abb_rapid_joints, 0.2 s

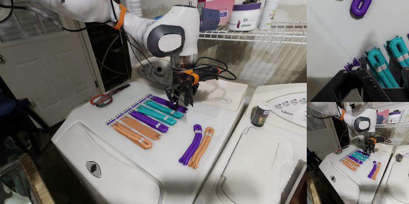R joints 1 29 -24 -96 14 124 -88, 633 -217 73, -1 1 -100, -87 49 1, 43. Camera 194 -488 446, 59 58 -57, 66 -75 -8
MoveAbsJ [1.4,29.1,-23.9,-96.4,13.9,123.6,-87.6], vmax, fine, tool0;
g_MoveTo 42.6;

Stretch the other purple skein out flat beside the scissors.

MoveAbsJ [5.3,29.0,-30.2,-96.5,16.4,121.9,-54.1], vmax, fine, tool0;
g_MoveTo 43.3;
